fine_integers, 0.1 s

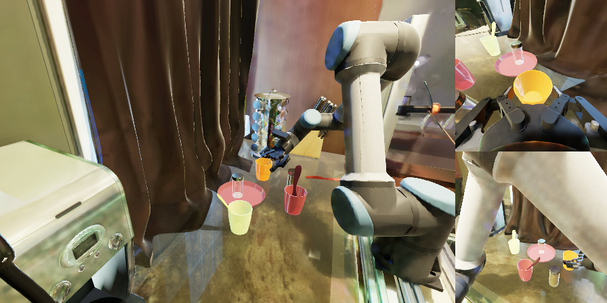R 488 -243 60, 41 73 -55, 87 -50 -1, 85. Camera 213 622 504, 44 -81 -39, -88 -48 1
48844,-24286,6029,-20871,-12023,-11182,8485

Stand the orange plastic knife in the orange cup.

48591,-24635,6349,-20875,-12021,-11195,8500
